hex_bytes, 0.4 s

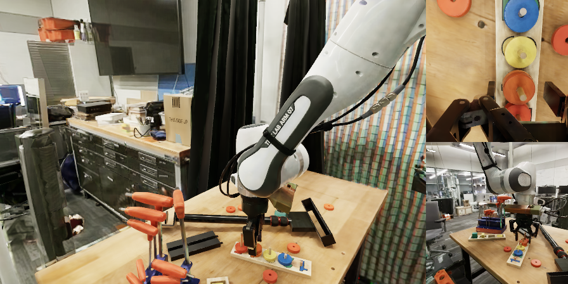R 116 460 574, 7 100 -4, -40 -1 -91, 55. Camera 497, 0 26 96, 100 1 0

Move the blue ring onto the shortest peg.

8817FE7827FA8147FA4B6
